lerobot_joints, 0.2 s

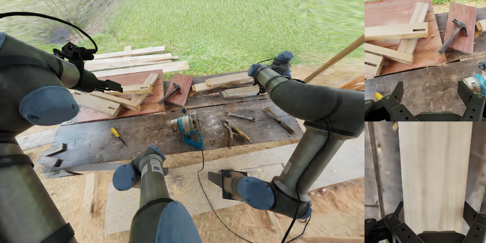R joints -98 -138 -67 -65 90 -112, 746 -555 16, 1 0 -100, 98 21 1, 88. L joints -45 -54 -111 -85 71 39, 369 365 407, 46 0 -89, 2 -100 1, 88. Camera 74 -7 764, 40 9 -91, 9 -99 -6
{"right_j1.pos": -98.4, "right_j2.pos": -138.4, "right_j3.pos": -66.9, "right_j4.pos": -64.6, "right_j5.pos": 90.2, "right_j6.pos": -111.5, "right_grip.pos": 100, "left_j1.pos": -44.9, "left_j2.pos": -53.5, "left_j3.pos": -111.5, "left_j4.pos": -85.1, "left_j5.pos": 71.1, "left_j6.pos": 39.5, "left_grip.pos": 100}

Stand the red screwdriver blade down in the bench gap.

{"right_j1.pos": -98.4, "right_j2.pos": -137.9, "right_j3.pos": -66.6, "right_j4.pos": -65.6, "right_j5.pos": 90.2, "right_j6.pos": -111.5, "right_grip.pos": 100, "left_j1.pos": -44.9, "left_j2.pos": -53.5, "left_j3.pos": -111.5, "left_j4.pos": -85.1, "left_j5.pos": 71.1, "left_j6.pos": 39.5, "left_grip.pos": 100}
